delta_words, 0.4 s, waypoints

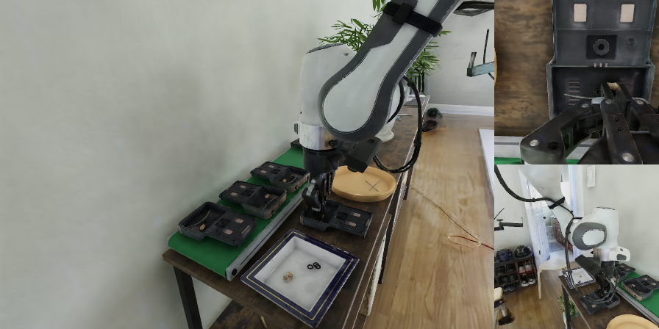R 138 366 511, 1 100 0, -57 1 -82, 11. Camera 390, -3 42 91, 100 7 0

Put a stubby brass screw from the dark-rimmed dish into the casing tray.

R left 2 near 3 tipnear 1 close 11
